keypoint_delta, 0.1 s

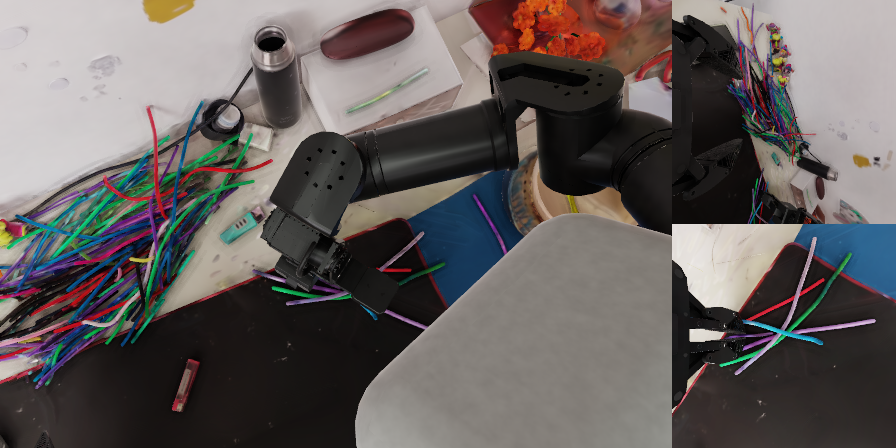R -40 893 150, 0 100 0, -53 0 -85, 5. L -383 689 -69, -5 60 80, 100 -1 7, 92. Camera 905, 0 97 25, 100 0 0

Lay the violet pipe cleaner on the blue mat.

R500497500498501497503501505
